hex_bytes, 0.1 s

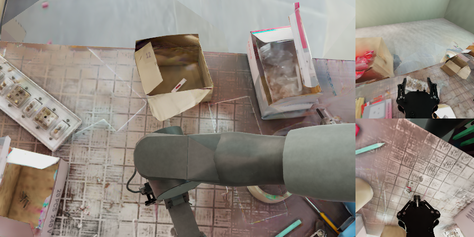R -17 941 163, -1 100 1, -95 0 -33, 3. L -326 736 351, 30 56 77, 94 -2 -35, 70. Camera 949, 0 95 31, 100 0 0

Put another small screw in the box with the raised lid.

7FE7FD73E800800800FFF800800800800800800000
